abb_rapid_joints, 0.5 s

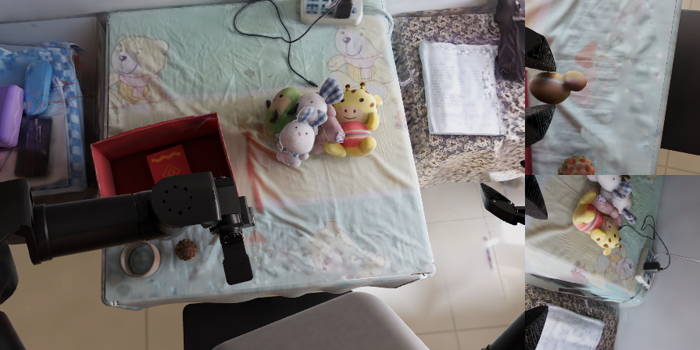R joints 5 -7 -48 -130 31 48 94, 367 -441 225, 75 32 -58, 38 -92 -2, 92. L joints -77 39 -108 -112 -27 0 -70, 333 77 58, 1 0 -100, -13 99 0, 37. Camera 179 25 992, 28 -2 -96, -9 -100 0
T_ROB_R: MoveAbsJ [4.7,-6.9,-47.6,-130.2,30.7,47.9,93.7], vmax, fine, tool0;
T_ROB_R: g_MoveTo 92.4;
T_ROB_L: MoveAbsJ [-77.0,38.9,-108.1,-111.5,-26.8,-0.5,-69.6], vmax, fine, tool0;
T_ROB_L: g_MoveTo 36.9;

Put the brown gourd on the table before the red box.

T_ROB_L: MoveAbsJ [-75.4,37.5,-109.2,-108.7,-28.1,-1.2,-67.8], vmax, fine, tool0;
T_ROB_L: g_MoveTo 55.6;
